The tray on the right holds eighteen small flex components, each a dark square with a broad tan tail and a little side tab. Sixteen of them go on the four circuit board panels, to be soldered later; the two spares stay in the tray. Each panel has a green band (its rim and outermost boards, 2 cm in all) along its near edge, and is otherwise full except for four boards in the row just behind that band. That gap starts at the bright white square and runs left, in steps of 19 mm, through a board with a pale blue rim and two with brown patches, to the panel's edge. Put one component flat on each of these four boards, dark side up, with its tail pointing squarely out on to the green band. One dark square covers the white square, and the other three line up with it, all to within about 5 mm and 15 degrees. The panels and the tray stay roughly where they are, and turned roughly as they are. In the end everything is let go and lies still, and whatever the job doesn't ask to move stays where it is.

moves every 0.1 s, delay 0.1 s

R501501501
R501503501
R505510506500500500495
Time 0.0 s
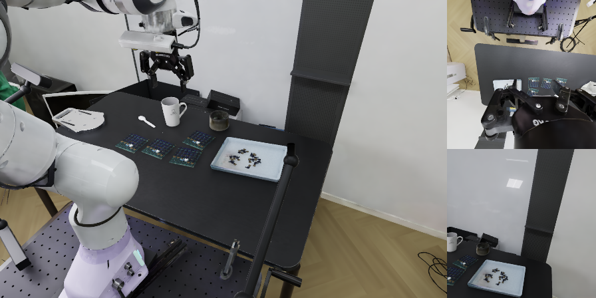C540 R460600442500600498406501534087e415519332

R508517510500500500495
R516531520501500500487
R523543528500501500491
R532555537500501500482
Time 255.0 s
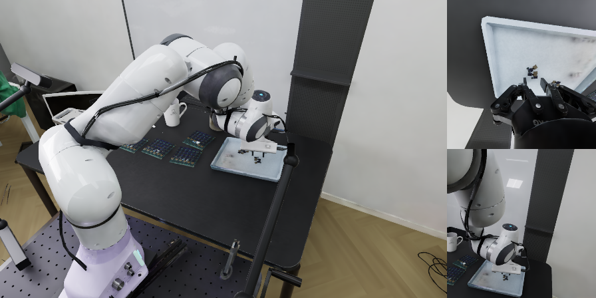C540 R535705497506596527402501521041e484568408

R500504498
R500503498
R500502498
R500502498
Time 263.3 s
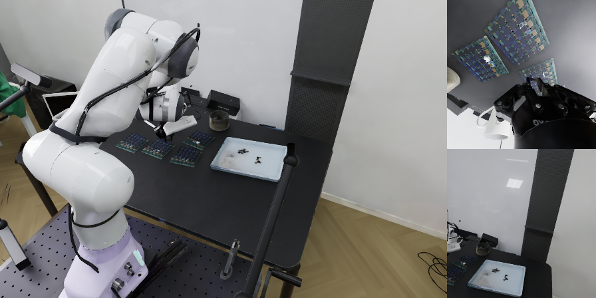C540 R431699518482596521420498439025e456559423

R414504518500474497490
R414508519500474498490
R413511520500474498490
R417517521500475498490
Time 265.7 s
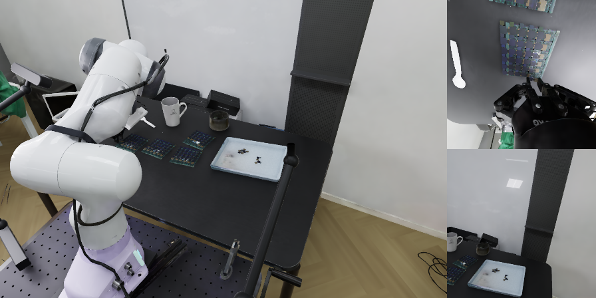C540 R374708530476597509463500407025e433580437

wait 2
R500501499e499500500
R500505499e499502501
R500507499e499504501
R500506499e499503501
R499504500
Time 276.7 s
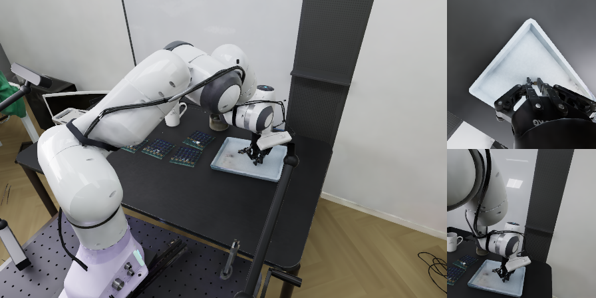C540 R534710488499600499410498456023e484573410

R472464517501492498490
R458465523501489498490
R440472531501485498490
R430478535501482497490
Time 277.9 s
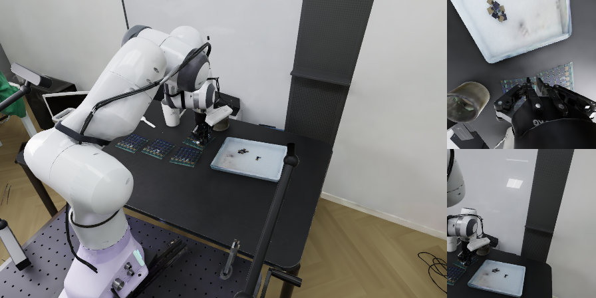C540 R473704517497600497439496421023e463568425

R490507526503493497490
R503505520503496497490
R511500517503497497490
R513497514503498497490
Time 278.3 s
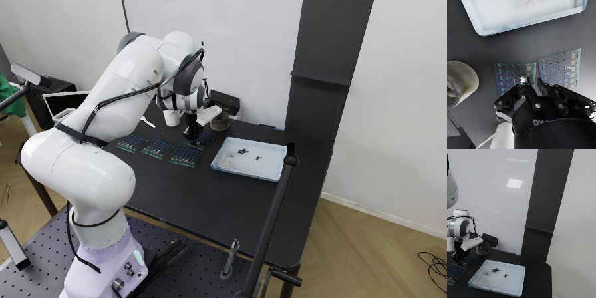C540 R464708522498600497445496416023e459573428

R513495514503499497490
R512494513503499497490
R511493512504499497490
R511493512504499497490
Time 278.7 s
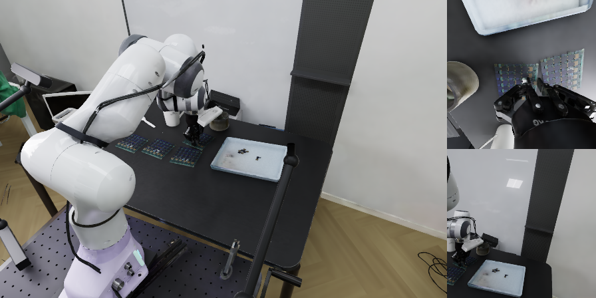C540 R465710522498600497446496416023e460575429

R510492512504499497490
R510492512504499497490
R509493511503499498490
R506495508
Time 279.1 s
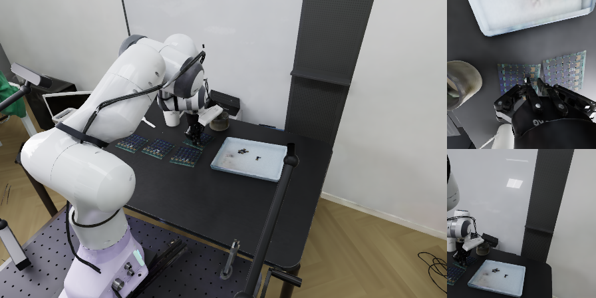C540 R466709524499600498447498415023e460575429

R503497504
hold
hold
R498501500
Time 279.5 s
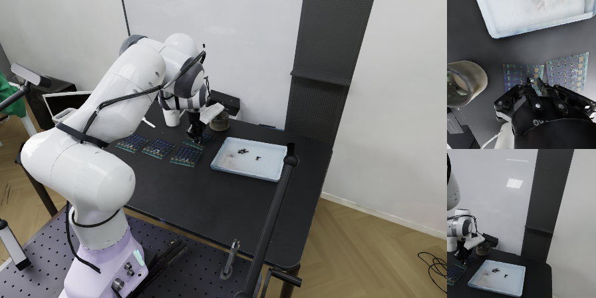C540 R468708525501600499447499415023e460575429

R498501500
R498501500
hold
hold
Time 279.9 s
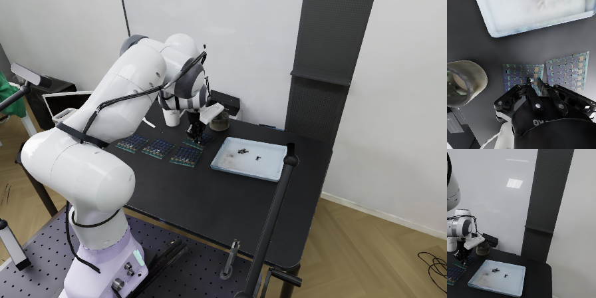C540 R468708525500600499447499415023e460575429

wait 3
R500502499e500500500
R499507498e500503501
R499509498e500505501
R499508499e500504501
R500505499
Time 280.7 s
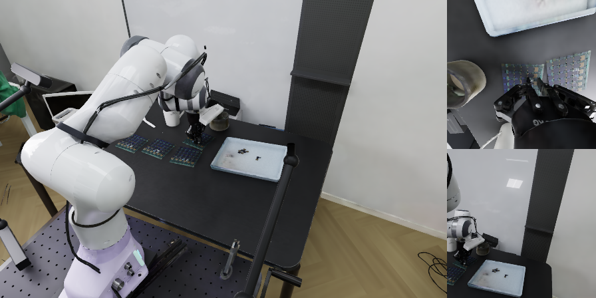C540 R467709525500600499447499415023e460576429

hold
hold
hold
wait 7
R501500501500499500514
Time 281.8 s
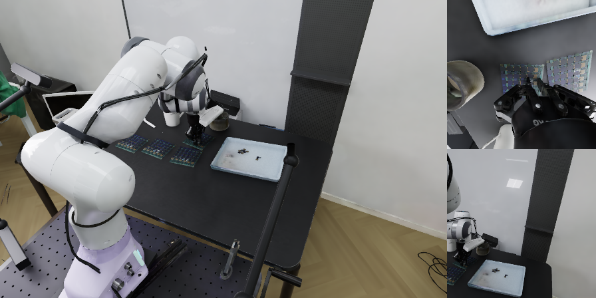C540 R467710525500600499447499415023e460576429

R501500501500499500511
R501500500500499500511
R500500500500499500505
hold
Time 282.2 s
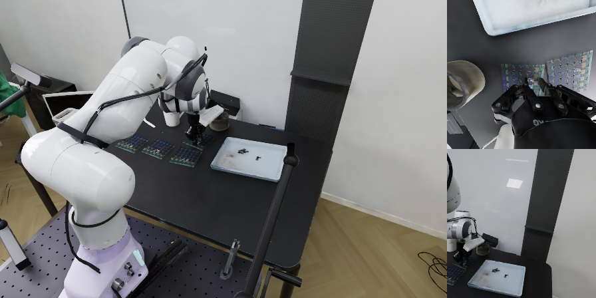C540 R467710525500600500447500415035e460576429

hold
R500498500
R500494500
R500487499
R500481499
R507475495
R512471491499498500500
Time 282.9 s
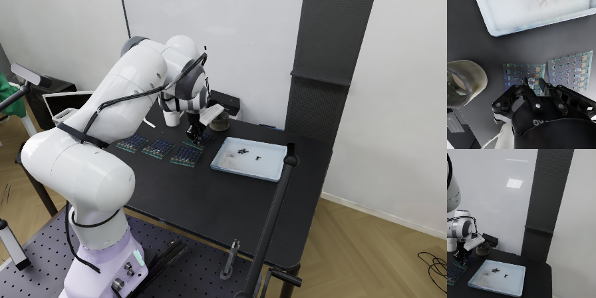C540 R468708526500600501447501415035e461575429

R529473480498496501500
R542476470498494501500
R559483461497493502500
R569488456497491502500
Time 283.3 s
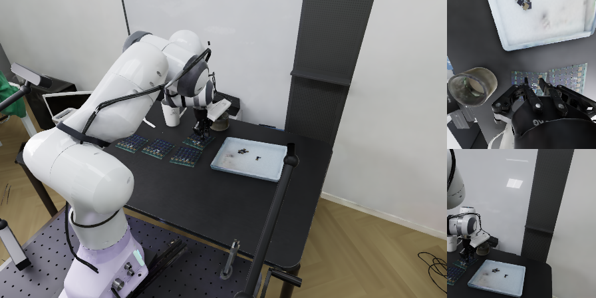C540 R479703524502600502450503413035e464572425

R573491454497490502500
R573493455498490502500
R571495457498489502500
R570496459498489502500
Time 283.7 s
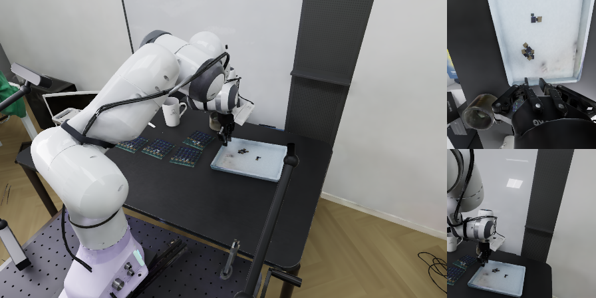C540 R504702512501600501457502410035e475570418

R566500463498489502500
R563505467498490502500
R549509476499492502500
R536513484499494502500
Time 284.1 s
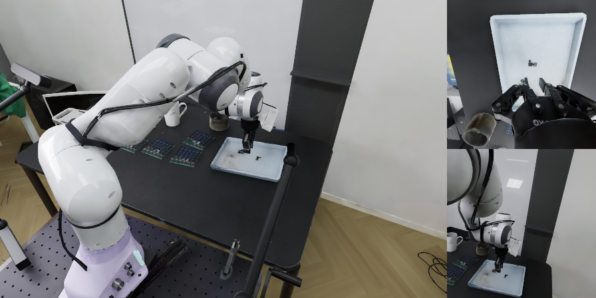C540 R527702499502600501466501406035e483571410

R518513493499496502500
R506511499499497502500
R499508503499498502500
R496505503499498502500
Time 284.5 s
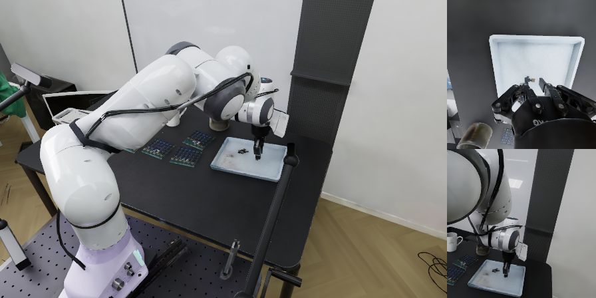C540 R535706495502600501470501405035e487575408

R496503503
R496502502
R496501502
R496501502
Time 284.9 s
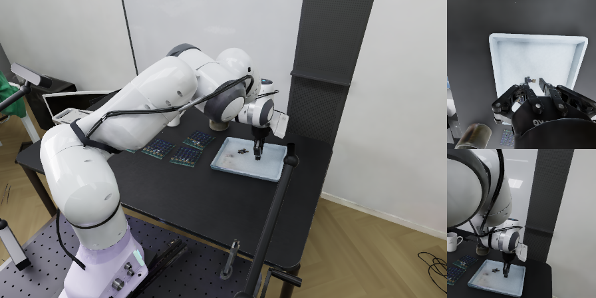C540 R535707495502600501471501404035e487576408

R496501502
R496500502
R497500501
R498500500
hold
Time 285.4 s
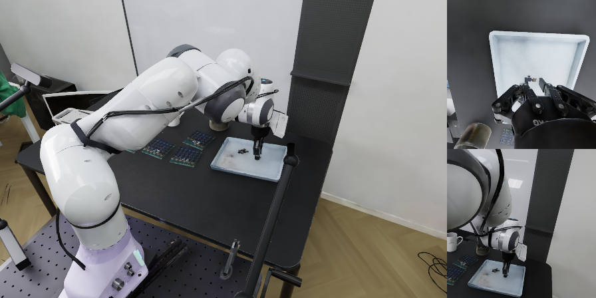C540 R535707496501600500471500404035e487576408

hold
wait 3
R500504500500503500500e500503501
R499512501500509500500e499509504
R499515501500512500500e498511506
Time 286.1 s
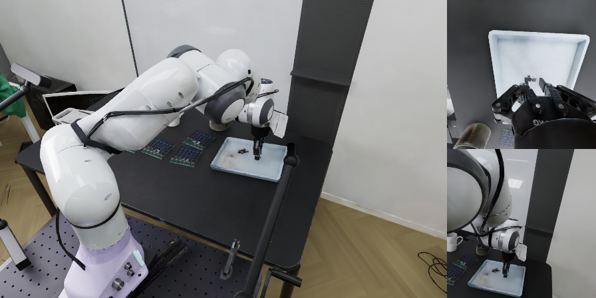C540 R535707496500600500471500404035e487577408

R499513502500510500500e498510505
R500508503500507500500
R501504503500505499500
R501501503500504499500
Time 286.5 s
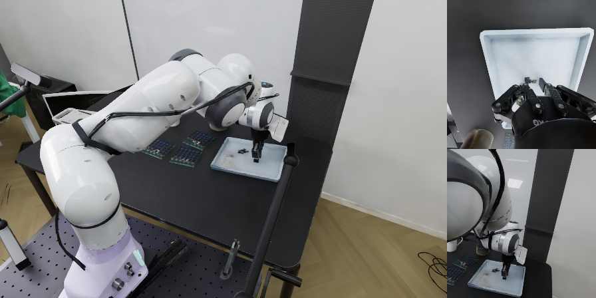C540 R534710495499600499465499406034e487579409

R500502502500503499500
R500501502500503499500
R500501502
R500501502
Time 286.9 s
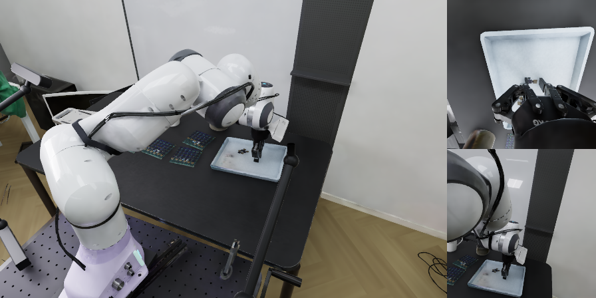C540 R534710496499600499463499407034e487580409

hold
hold
R500501501501500500465
R500501501501500500465
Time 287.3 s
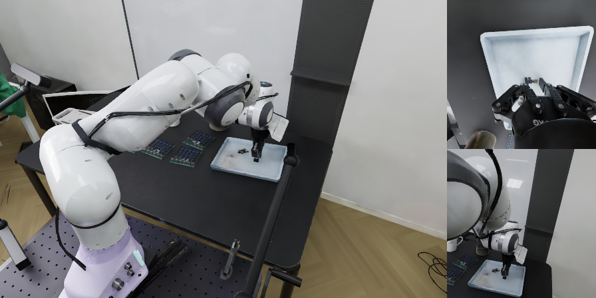C540 R534710496500600499462499408033e487580410

R500501500501500500468
R500502499501500500476
R500501499501500500476
R500501499501500500476
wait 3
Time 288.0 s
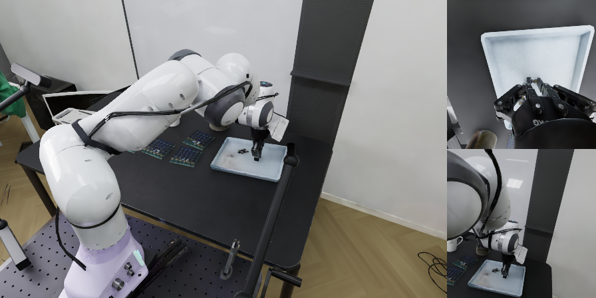C540 R534710496500600499461499408023e487580410

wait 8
R500498499
R500495499
R500487499
R499480499
R492473502
R484467503
R462468511499502500490
R443470517499503500490
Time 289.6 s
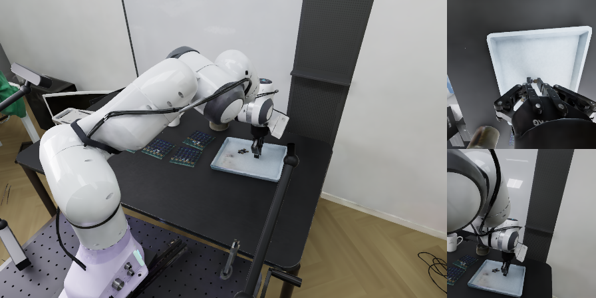C540 R533707498500600501461501408023e485577410

R423477524499504500490
R411482528499505500490
R406486529499505500490
R406487529499506500490
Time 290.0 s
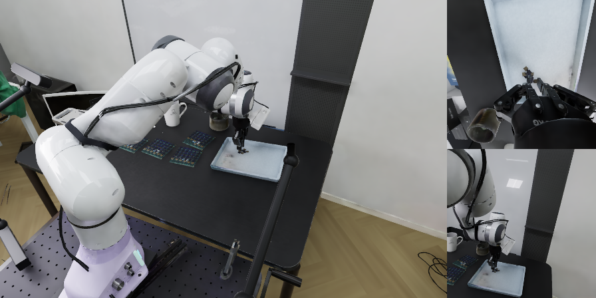C540 R512703508500600501457500410023e478572415

R408490529499506500490
R411492530499506500490
R417497528500506500490
R422501528500506500490
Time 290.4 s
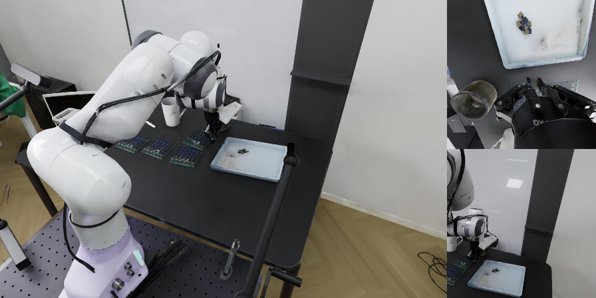C540 R483703520499600500452500412023e467571423

R440506523500505499490
R456511520500504499490
R478511514500503499490
R492509510
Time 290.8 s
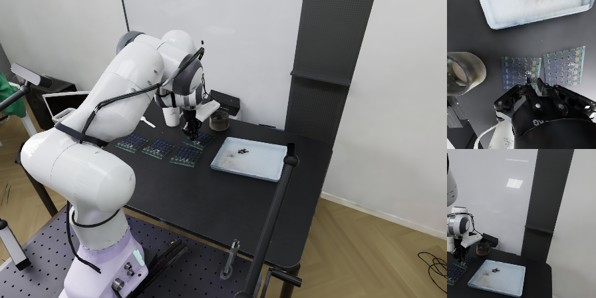C540 R462705526500600500449500414023e459573429

R502505507
R504502506
R504500505
R502499505
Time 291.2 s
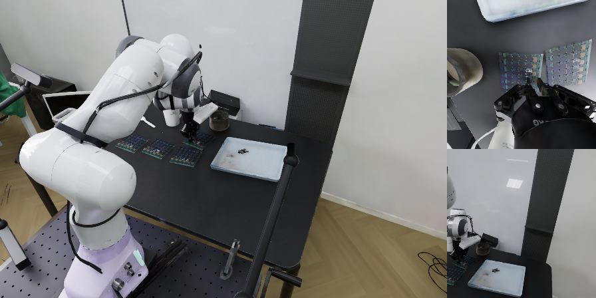C540 R461708527500600500447500415023e457576430

R501498504
R500498504
R500497504
R500497504
R500497504
R500497504
R500497503
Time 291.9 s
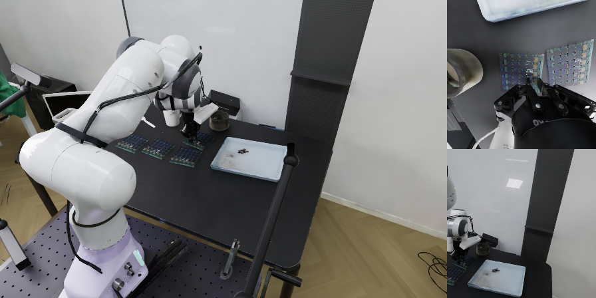C540 R462709528500600500447500415023e457576430

R500498502
hold
hold
hold
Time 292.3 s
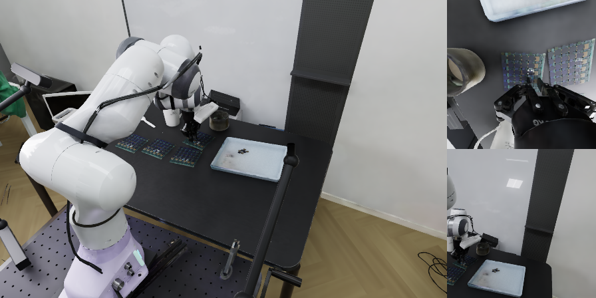C540 R462708529500600500447500415023e457577431

hold
R500501499e501502500
R500505499e500505501
R500507499e499506502
R501506499e499505502
R501504500
hold
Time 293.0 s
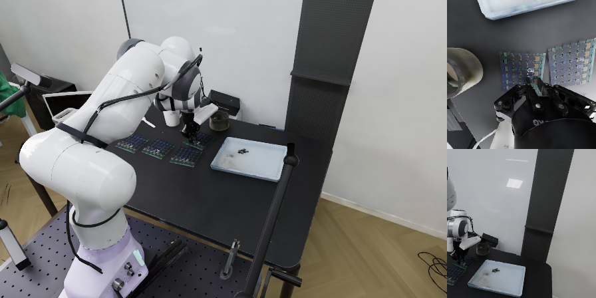C540 R461710529500600500447500415023e457578431

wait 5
R502500499e500500500
R502500498e500500500
R502500498e501500500
R502500498e501500500
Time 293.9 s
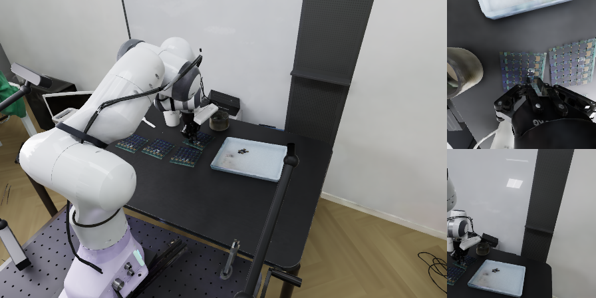C540 R461710529500600500447500415023e457578431

hold
hold
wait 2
R500500499499500501514
R500500499500500501511
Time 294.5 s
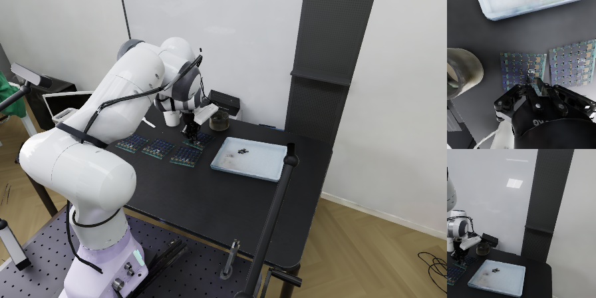C540 R462710529500600500447500415023e457578431

R500499500500500501511
R499499500500500501505
R499499500
hold
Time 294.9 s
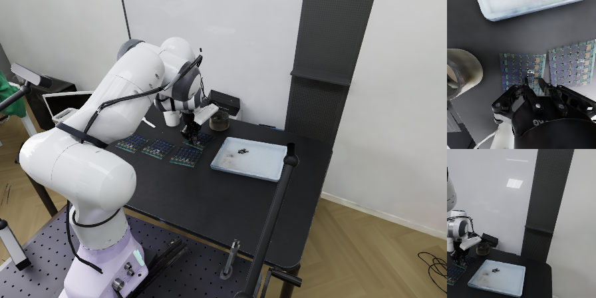C540 R462710528500600500447500415035e457578431

R499496501
R499494501
R499489500
R499485500
R498484499500502500500
R498485498500503500500
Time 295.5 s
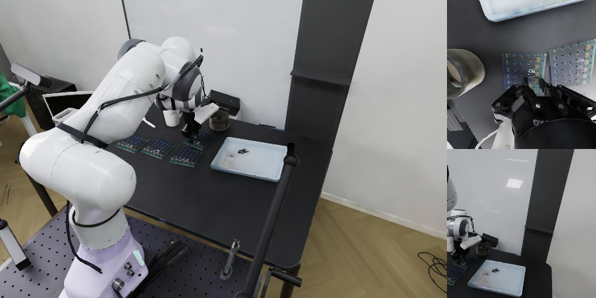C540 R462709529500600500447500415035e458578431

R498488496499512500500
R497492495499521500500
R497494494499534501500
R498495495499545500500
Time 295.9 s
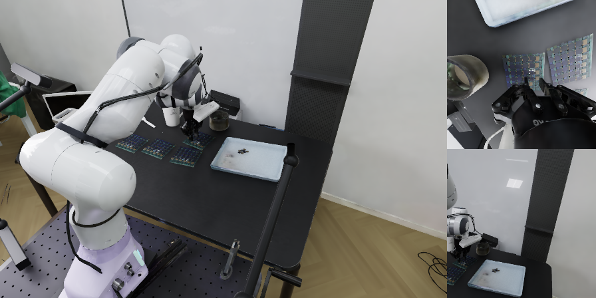C540 R463707530500600501437500422035e457576430

R499495495499553500500
R499494497499558499500
R499494498500560499500
R500494500500561498500
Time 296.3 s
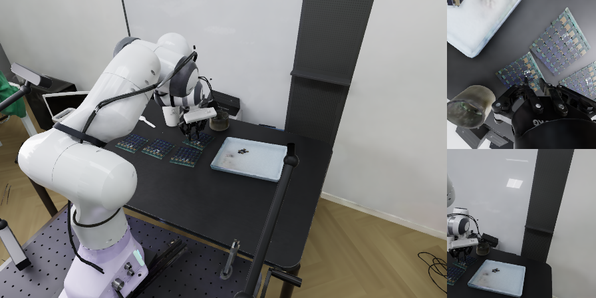C540 R463707529498600499407498464035e455576431

R500494500500560498500
R501494501501559498500
R501496502501550498500
R501497502502542498500
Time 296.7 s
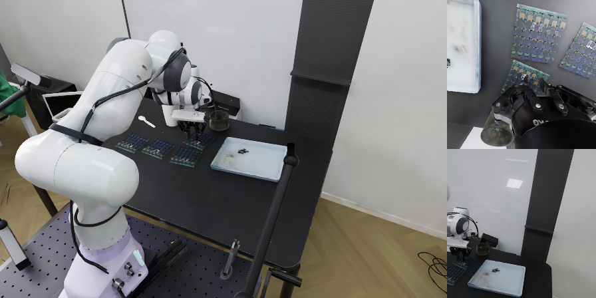C540 R462707529498600498403499522035e451575433

R501499502502530498500
R501501502502520498500
R500501501502512499500
R500502502502507499500
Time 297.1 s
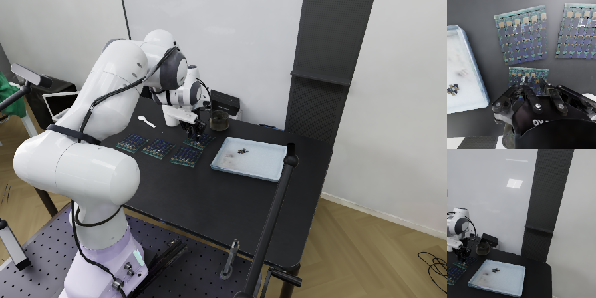C540 R463707529499600498413500549035e448575433

R500503502502504499500
R500504502502503499500
R499504502502503499500
R499505502502503499500
R499505502502503499500
R499504503502503499500
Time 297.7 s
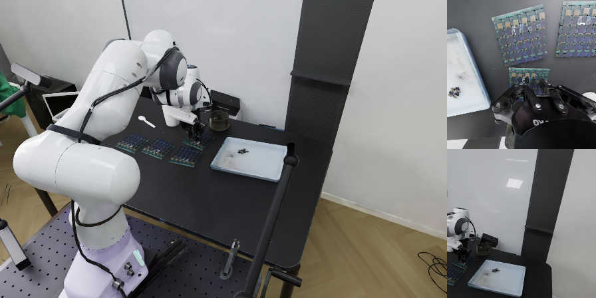C540 R463707529499600498414500551035e448575433

R499503503502502499500
R499503503502502499500
R498503502
R499502501
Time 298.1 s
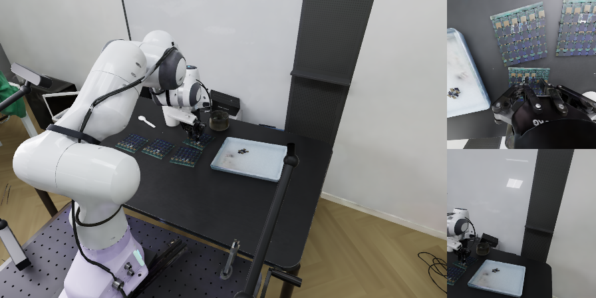C540 R463708529499600499415500552035e447575434

hold
hold
R501501499e501500500
R500505499e501503501
